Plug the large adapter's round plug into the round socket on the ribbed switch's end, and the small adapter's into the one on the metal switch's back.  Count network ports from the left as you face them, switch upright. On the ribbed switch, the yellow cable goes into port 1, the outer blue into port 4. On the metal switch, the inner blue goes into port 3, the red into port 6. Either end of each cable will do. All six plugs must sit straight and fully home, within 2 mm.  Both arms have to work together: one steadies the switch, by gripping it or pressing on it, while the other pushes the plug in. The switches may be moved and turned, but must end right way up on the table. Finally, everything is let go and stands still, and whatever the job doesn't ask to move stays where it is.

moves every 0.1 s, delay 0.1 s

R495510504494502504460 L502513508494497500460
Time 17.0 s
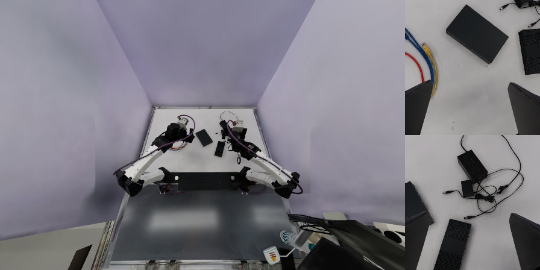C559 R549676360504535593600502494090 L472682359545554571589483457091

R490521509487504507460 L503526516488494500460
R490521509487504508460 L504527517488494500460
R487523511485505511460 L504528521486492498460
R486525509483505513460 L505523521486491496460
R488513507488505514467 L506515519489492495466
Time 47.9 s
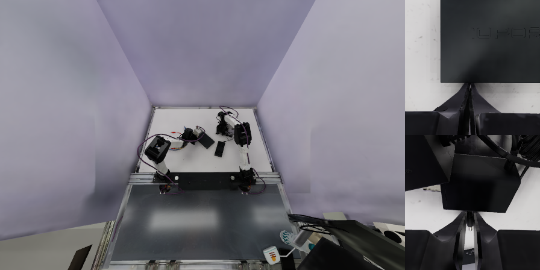C559 R533740395497600501520501402007 L485738377555565553569501428000

R498500503501500500494
R498500503501500500494
R498500503
R498500503
R498495503
R498490502
R488477497503496501494
R478464491505492501494
R465452489507486503494
R458440488509482504494
R464443500512479506494
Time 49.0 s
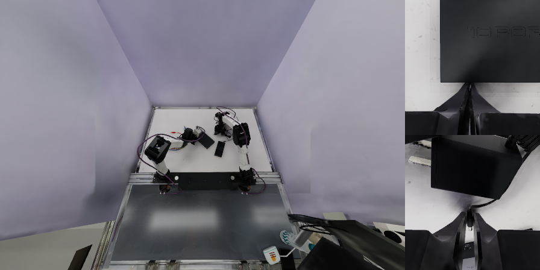C559 R527738393498600502526502404007 L485738377555565553569501428000

R474452511513477507494
R483470521512476507494
R485482529512474507494
R484492533511473507494
R484502533510474506494
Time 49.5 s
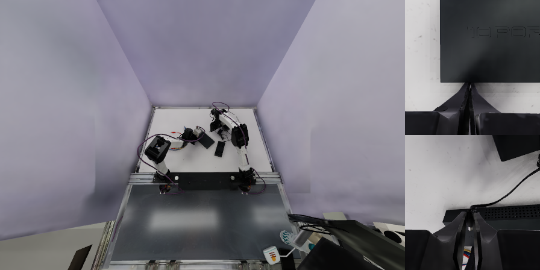C559 R517729397491599513549516414007 L485738377555565553569501428000

R488502525507479505494
R488500517507484505494
R488496512506487505494
R487495510506490505494
R489497507505492505494
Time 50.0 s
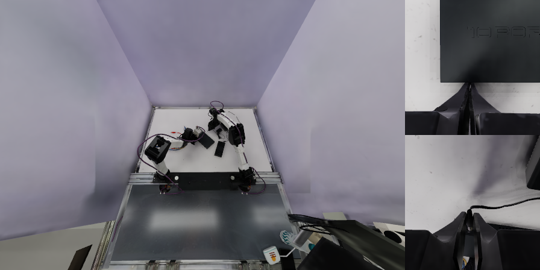C559 R513734403486598516564521426007 L485738377555565553569501428000

R489498504504494504494
R489498500503495504494
R488497498503496503494
R488496498503496504494
R489494499503497504494
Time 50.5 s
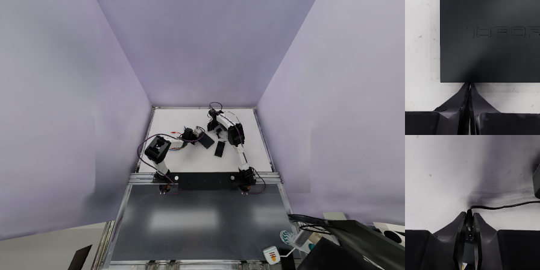C559 R511738402484597516566522428007 L485738377555565553569501428000

R492490502503497504494
R494486504503498504494
R494484504503498504494
R494484504503498504494
R494484504503498504494
R494484504503498504494
R495484504503498504494
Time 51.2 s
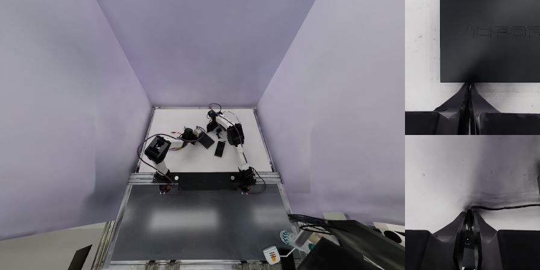C559 R510740401484597516567522429007 L485738377555565553569501428000

R496485504504498503494
R497485505504499502494
R498486505504499502494
R498487504503499501494
R499490503
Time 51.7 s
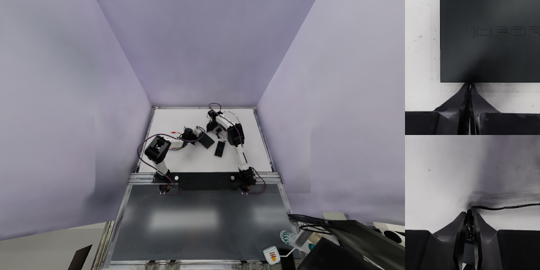C559 R510738402482597517567525430007 L485738377555565553569501428000

R500495502
R501501499
R502504497
R502504497
R502504497
R501504497
R501504497
R501504497
R501503497
R501503498
R501503498
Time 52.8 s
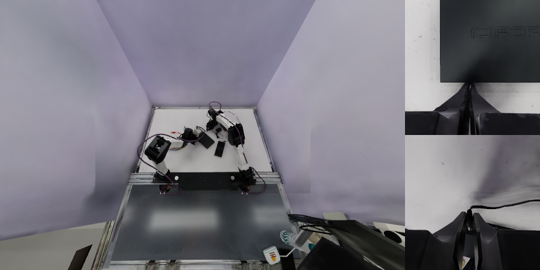C559 R509735403481596519567527431007 L485738377555565553569501428000

R501503498
R500503499
R500503499
R500504498
R500506497500500499494
R500507496
R498506496502500499494
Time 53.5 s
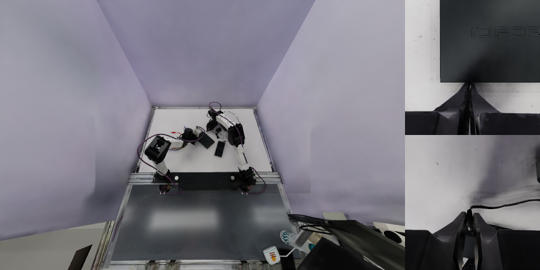C559 R510737401482597517568525431007 L485738377555565553569501428000

R496502499504500499494
R496499500506501499494
R496494504507501499494
R496494504507502499494
R497494507506502499494
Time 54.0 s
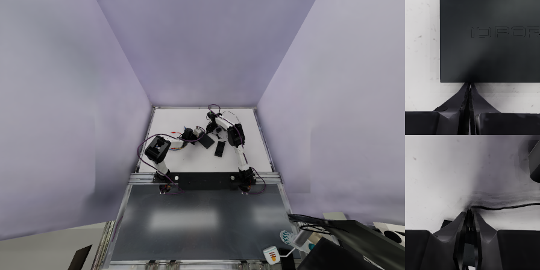C559 R509740398483597516569523432007 L485738377555565553569501428000

R499495507505502500494
R499494507504502500494
R499494507504502500494
R499494507504502500494
R499494507504502500494
R499494506504502500494
R499494505503502500494
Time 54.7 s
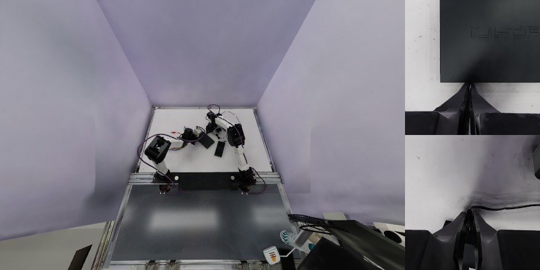C559 R508740398484597518569525432007 L485738377555565553569501428000

R500496503
R500498502
hold
hold
hold
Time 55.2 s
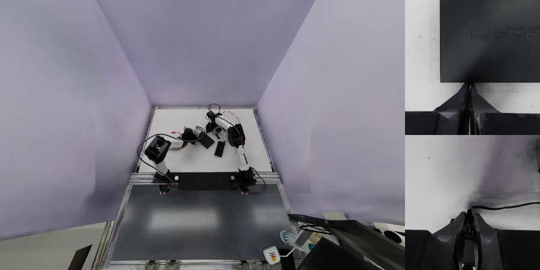C559 R508738399484596521568526432007 L485738377555565553569501428000

R500500500
R499499500
R498499499
R497499498
R497499498
R496499497
R496499497
R496499496
R496499496
R497499496
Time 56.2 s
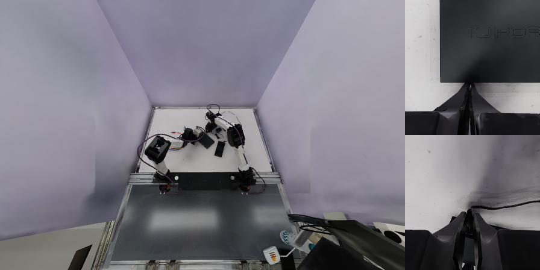C559 R507738399484596521568526432007 L485738377555565553569501428000

R497499496
R497499496
R497499496
R497499496
R497499496
R498500496
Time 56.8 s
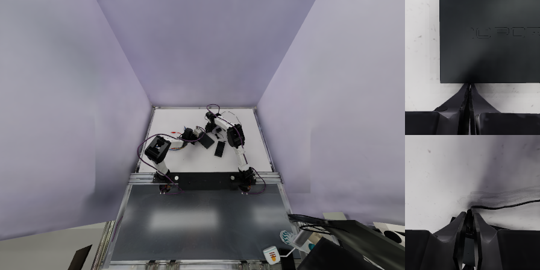C559 R507738399485596522568526432007 L485738377555565553569501428000

R498500496
R498500496
R498500497
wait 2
R498500497
R497500496
R495500494
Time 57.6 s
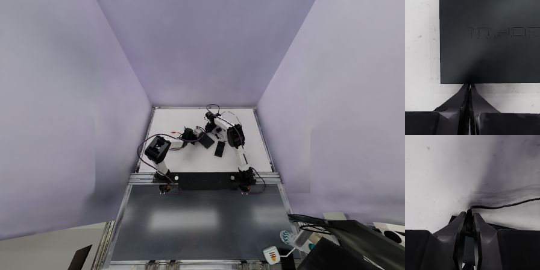C559 R506738398485596522568526431007 L485738377555565553569500428000

R494500493
R492500492
R491500491
R490501490
R489501489
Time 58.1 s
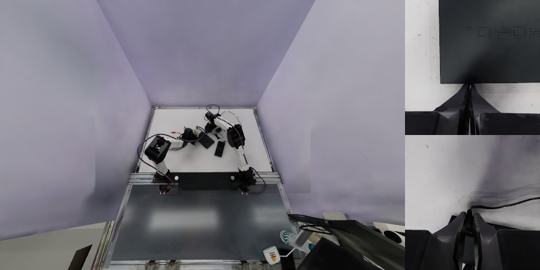C559 R506738398486596523567526431007 L485738377554566552569500428000

R488501488498498501494
R487501487498497502494
R487501487498497502494
R487501488497497502494
R487501488497497502494
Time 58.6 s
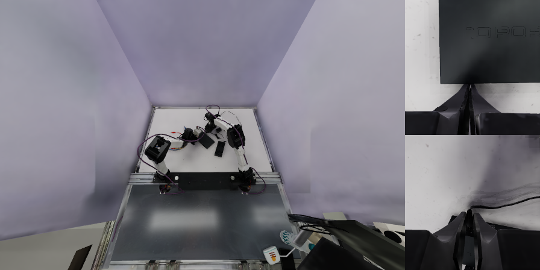C559 R506738398487596525567527430007 L485738377554566552569500428000

R487501488496497502494
R487501488496496502494
R487501488496496503494
R488501489497497503494
R491501492497497503494
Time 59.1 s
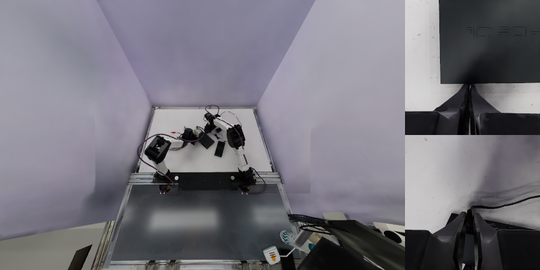C559 R505738397487596524567527431007 L485738377554566552569500428000

R491501493497497503494
R491501493497498503494
R491501493498498503494
R491500494498498503494
R492500494498498503494 L500499501
R491500494498498503494 L500499501
R491501494498498503494
R491500494498498503494
R491500494498498503494
R491501494498498503494
R491500494498498503494
R494500496498498503494
R496500498498498503494
R497501499498498503494
R498500501498498503494
R498500500498498503494
R498501500498498503494
R498501500498498503518
R498501500498498503518
R498501500498498503516
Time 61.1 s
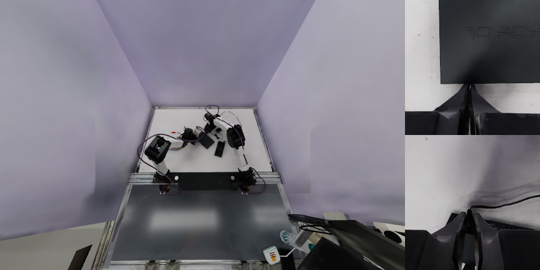C559 R505737396486596523567527431015 L485738377554566552569500428000

R504503504
R504503504
R504503504
R504504504
R504504503
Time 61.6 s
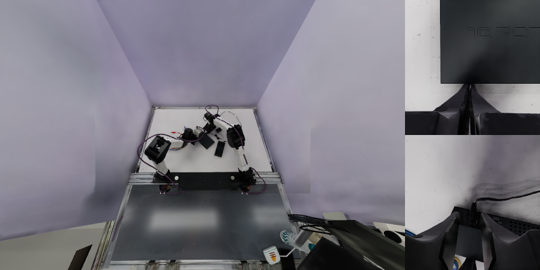C559 R504737396483596522568528432023 L485738377554566552569500428000

R504505503
R506492504
R508479505
R518471501499505497500 L500491500
R529467497498509497500 L498483498
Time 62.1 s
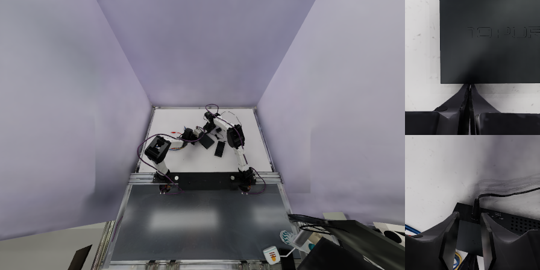C559 R503734396481596520568528432023 L485738377554565553569500428000

R545480489496515495500 L497474496
R559483490498521492500 L497465493
R561486494500523491500 L497466492
R563489499501525491500 L508471485497497502540
R562494499502526490500 L518479478494494503540
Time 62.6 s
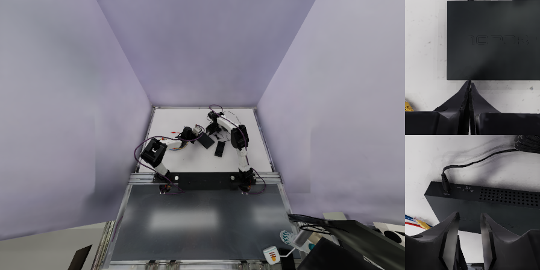C559 R510729387480598509562520424024 L485729377556561555569502428003

R559498498501524490500 L522486475493492504540
R559497499502524490500 L524488475493488505540
R558495501503524490500 L522490480493483506540
R559497498502524489500 L522490481494481506536
R560498497502525489500 L525493480494481506513
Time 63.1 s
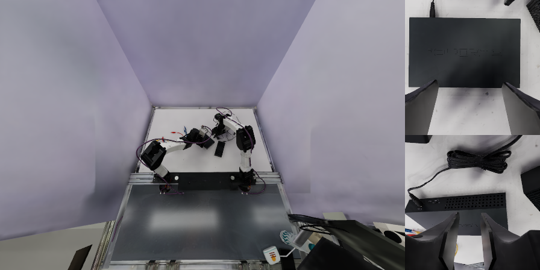C559 R523730380484599504546511412024 L499723368555563554571499429080

R561498496502525488500 L522501480493480507507
R561500494501524488500 L519508481492479509500
R562500494501524488500 L518512480492479510500
R562501492500523488500 L518512480493478510500
R561502490500523488500 L516513480494479510500
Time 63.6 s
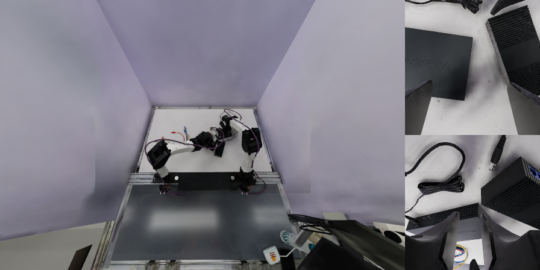C559 R536729375486599501527504404024 L516720359548566557579495439089

R550501494501518488500 L515517480495479510500
R539500498502513488500 L511519481496480510500
R530500502503509488500 L507520484497481510500
R528501502503508488500 L501517488498483510500
R528501502503507488500 L497513492499485509500
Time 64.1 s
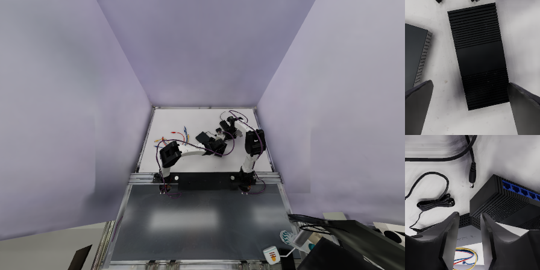C559 R543729373487599500515502401024 L530725350538571559587494451089

R528501502503507488500 L494510495500487509500
R526501502503506488500 L493508496500488509500
R524502503503504489500 L492508497501490509500
R519503503502503490500 L491507497501491509500
R514504502501501492500 L489507497501492509500
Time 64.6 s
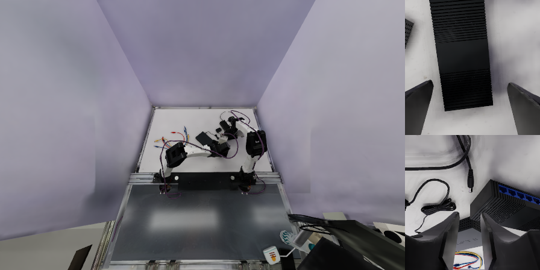C559 R547729373491600502510503401024 L535728347532573560591494459089

R509503502501500494500 L489506498501492509500
R506503501500499496500 L490506498501493509500
R503502501 L489506499502493509500
L487505500502494509500
L484504502502494509500
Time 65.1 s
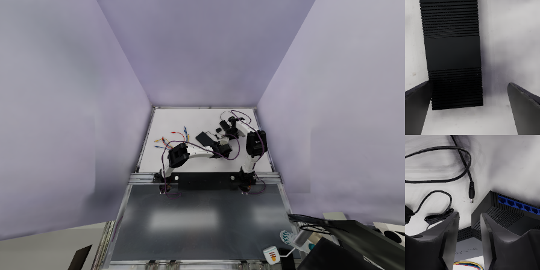C559 R550729374498600503509503400024 L537730345530574560592493463089

L484502503502495509500
L484501504503495509500
L484501504503496509500
L484503503502496509500
L485504501501497508500
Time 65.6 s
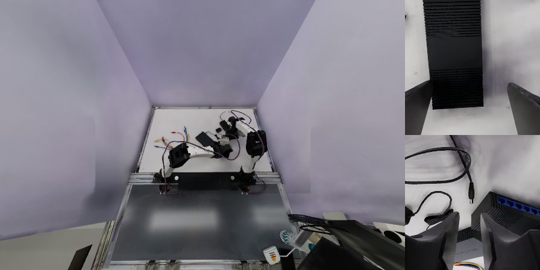C559 R550729373498600503509503400024 L537730346527574562594496465089

L488503500501498506500
R498501501 L492503499500500504500
L496501498
L498501499
hold
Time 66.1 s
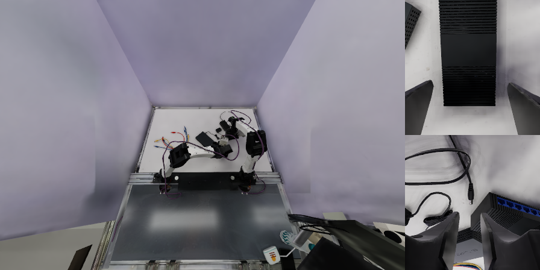C559 R550730373498600502510502400024 L533731346520575563594502467089

hold
hold
hold
L500506499
L500512499
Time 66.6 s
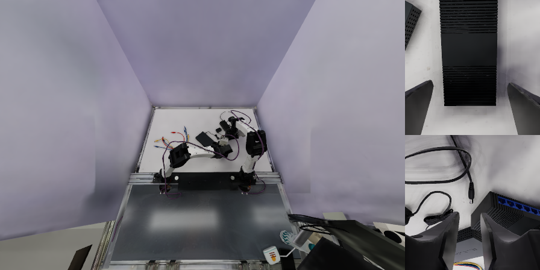C559 R550730374498600502510502400024 L533731346520575563594502467089

L500516500500500499500
L500517500
L502517500
L502514500
L502514501
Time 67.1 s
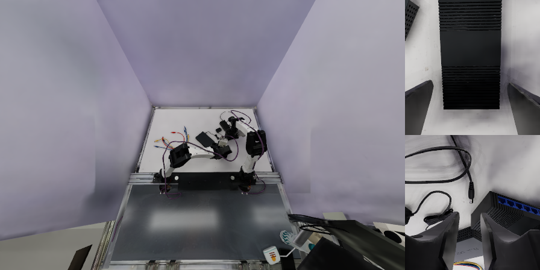C559 R550730373498600502510502400024 L533734346521575563594501467089

L501514501
L501515500500499500500
L500516500
L500514500
L500510500
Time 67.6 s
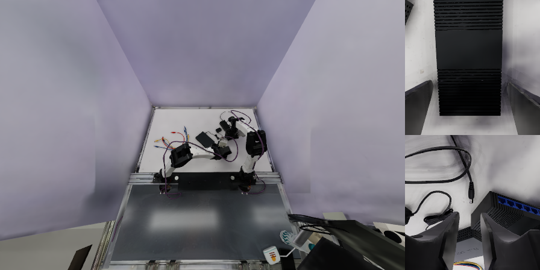C559 R550730373498600502510502400024 L533737346521575563594502467089

L500507500
L500506500
L499506500
L499506500
L499505500
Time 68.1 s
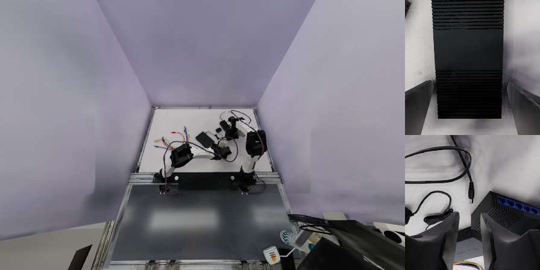C559 R550730373498600502510502400024 L533738346521575563594502467089

hold
hold
hold
hold
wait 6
L499501500499500501461
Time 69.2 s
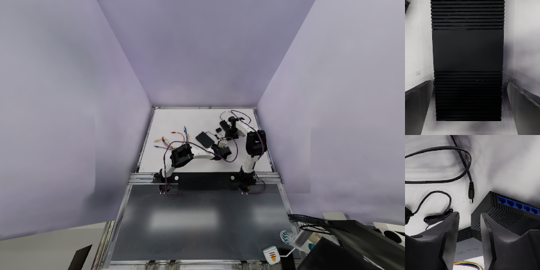C559 R550730373498600502510502400024 L533739346521574563595501468089

L499501500499500501461
L499501500499500501470
L499501499499501501486
L499501499499501501486
L499501499499501501486
L499501498
L499501498
L499494497499503501490
L498486497499504501490
L497484494499510501490
L496481492499515500490
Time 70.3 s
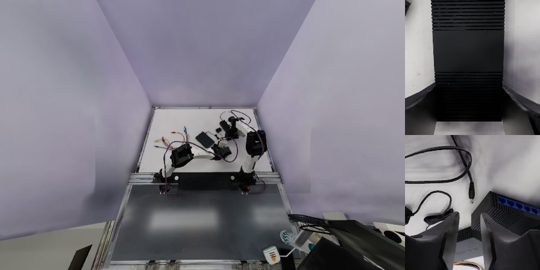C559 R550730374497600502510503401024 L533739346521574564595501468065

L495480490499521499490
L495479489499524498490
L500480491499525497490
L503479493500526495490
L506479493500527494490
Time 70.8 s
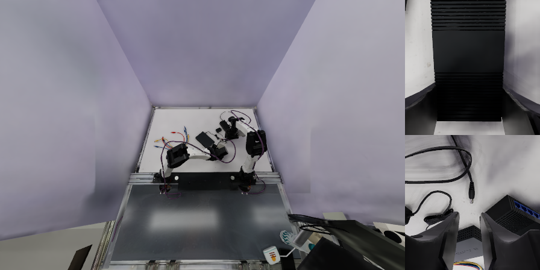C559 R550730374497600502510503401024 L528739343528577557586506449065

L507479492500528493490
L508479492500528493490
L509479492500528492490
R500509500 L509479492500528492490
R500519500 L509479492500528492490
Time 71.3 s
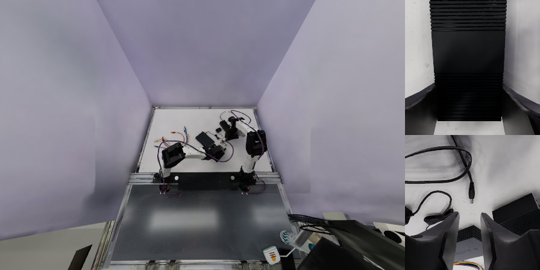C559 R550730374497600502510503401024 L526739340542579545569505428065

R500527500 L509479493501528492490
R501531497 L509479493501527492490
R501524498 L509479495502521492490
R501519499 L508483495502521492490
R500515499 L507487495502521491490
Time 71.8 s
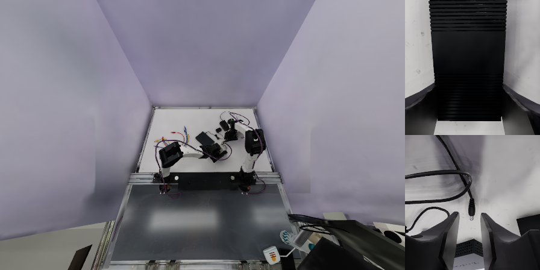C559 R549737374497600502510503401024 L526739337553579530548502412065

R501513498 L507487496502518492490
R501511496 L506490497502514493490
R501508496 L505493498502510494490
R501506495 L505495499501507494490
R501506494 L504498500501506494490
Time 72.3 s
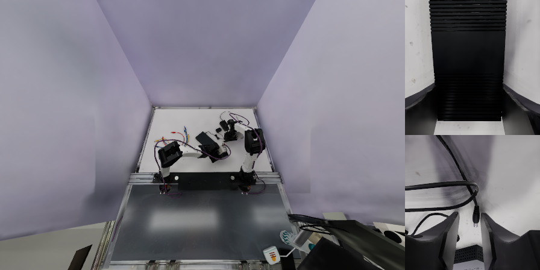C559 R549739375497600504510504401024 L526739336559578522534501406065

R502505494 L503501500501504495490
R501505494 L503503500501503496490
R501503496 L502503500501502496490
R501502498 L502503500500502497490
R501502498 L501503500500502497490
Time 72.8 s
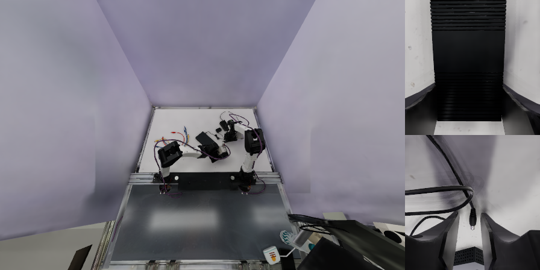C559 R549740374497600503510503401024 L527739336562576521531501405065

R501502498 L501503500
R501502498 L501502500
R501502498 L501502500
R501502498 L501502500
R501502498 L501502500
R501502498 L500502500
R501502498 L500502500
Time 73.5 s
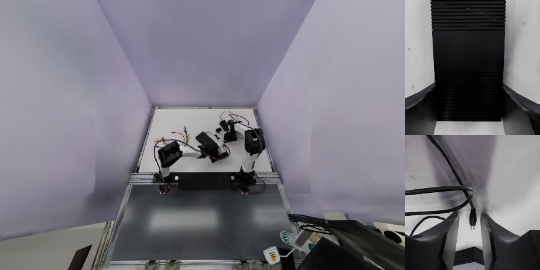C559 R549740374497600503510503401024 L527739336563575521531501405065

R501502498 L500502500
R501502498 L500502500
R501502498 L500502500
R501502498499500500476 L500502500
R501502498499500500476 L500502500
R501502500500501500485 L500502500
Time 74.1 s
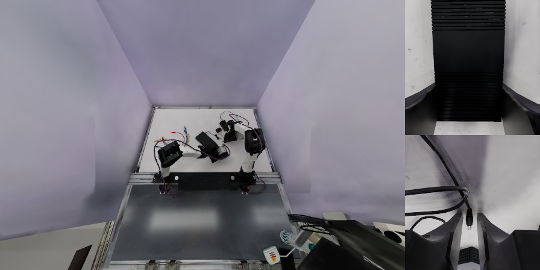C559 R550740373497600501510501401011 L527739336563575521531501405065

R501501503501501499494 L500502500
R501501503501501499494 L500502500
R501501503501501499494 L500502500
R501501503 L500502500
R501501503 L500502500
R501496502 L500502500
R501490502 L500502500
R505486495501499499494 L500502500
R509482490502497498494 L500502500
R514478482502495498494 L500502500
R518474476503493497494 L500502500
R521472472504491497494 L500502500
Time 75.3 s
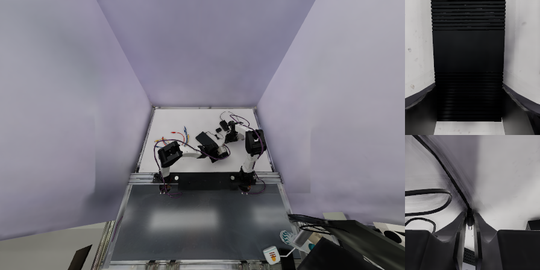C559 R552740369498600500512500401007 L527739336563575521531501405065

R523473468504490496494 L500502500
R525477464503488496494 L500502500
R526480464502488496494 L500502500
R521484472502489496494 L500502500
R515488475502490497494 L500502500
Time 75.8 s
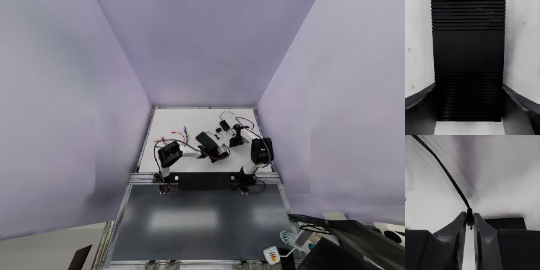C559 R560734356500600502523502403007 L527739336563575521531501405065

R510491479502491497494 L500502500
R508493480502493497494 L500502500
R506492486503494498494 L500502500
R502494493504496498494 L500502500
R498495498504498499494 L500502500
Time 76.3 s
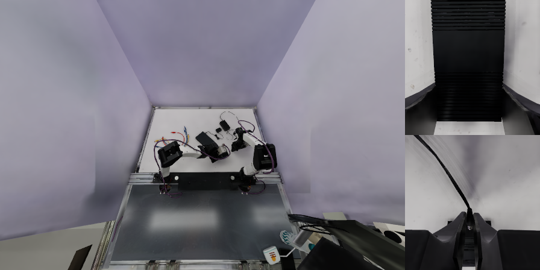C559 R563734347502600501531500405007 L527739336563575521531501405065

R496497501504499499494 L500502500
R494497504504499499494 L500502500
R492497505505499499494 L500502500
R491497506505500499494 L500502500
R494496506505501499494 L500502500
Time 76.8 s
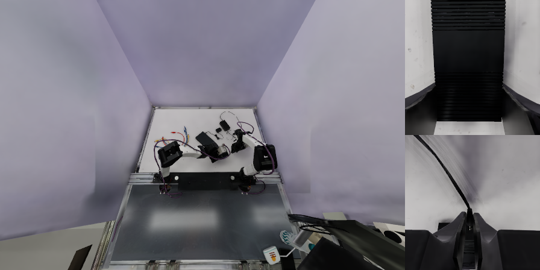C559 R562736344503600500534499406007 L527739336563575521531501405065

R496494507504502500494 L500502500
R498493507504502500494 L500502500
R498493507504501500494 L500502500
R498493507504501500494 L500502500
R498493507504501500494 L500502500
R498493506504501500494 L500502500
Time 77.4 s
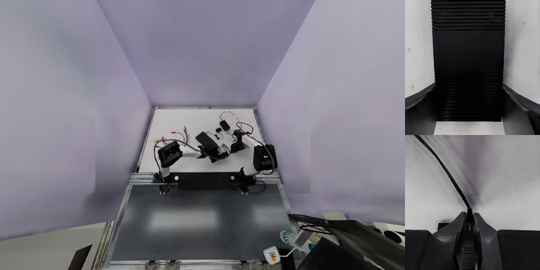C559 R561737344503600501533500406007 L527739336563575521531501405065

R498493506503500500494 L500502500
R498494505503500500494 L500502500
R499496505 L500502500
R500497504 L500502500
R500497503 L500502500
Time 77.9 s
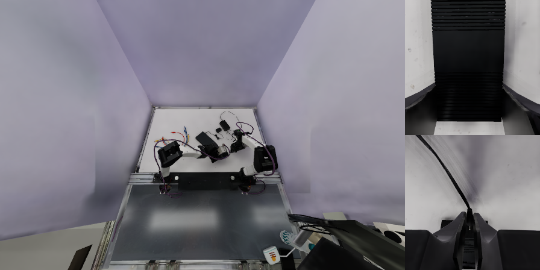C559 R561736345503600503532502405007 L527739336563575521531501405065

R500498502 L500502500
L500502500
L500502500
L500502500
L500502500
R500502499500500499494 L500502500
R499503499 L500502500
R498504498500500497494 L500502500
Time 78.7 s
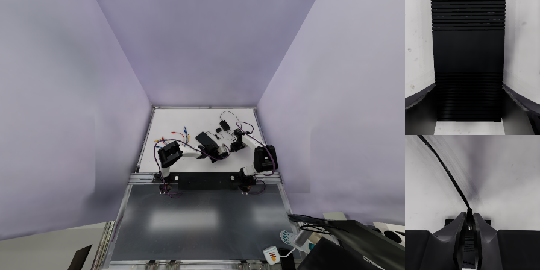C559 R561735346503600505533503406007 L527739336563575521531501405065

R497505498 L500502500
R496506498501500497494 L500502500
R496507498501501497494 L500502500
R497507497500501497494 L500502500
R498507496500502497494 L500502500
